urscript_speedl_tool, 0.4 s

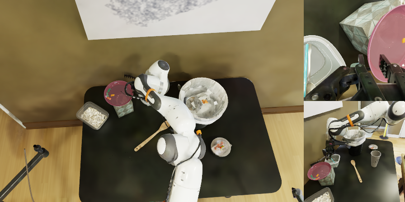R -104 1412 796, -47 88 3, -88 -47 9, 30. Camera 1602, 0 89 46, 100 0 0

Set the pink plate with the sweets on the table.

speedl(in_tool([0.005, -0.003, 0.054, 0.00, 0.00, 0.00]), a=5)
rq_move(168)
